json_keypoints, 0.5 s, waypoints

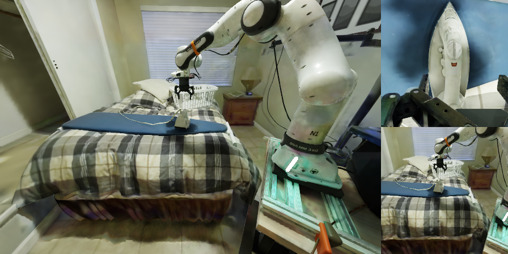R 700 -172 328, 1 -3 -100, -93 -37 0, 88. Camera 145 586 571, 49 -74 -46, -83 -55 0
{"arm": {"points": [699.6, -168.2, 448.2, 750.4, -151.9, 328.0, 650.3, -191.5, 328.5]}}

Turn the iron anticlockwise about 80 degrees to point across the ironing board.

{"arm": {"points": [708.0, -169.5, 445.8, 757.4, -148.8, 325.6, 658.0, -190.6, 326.0]}}
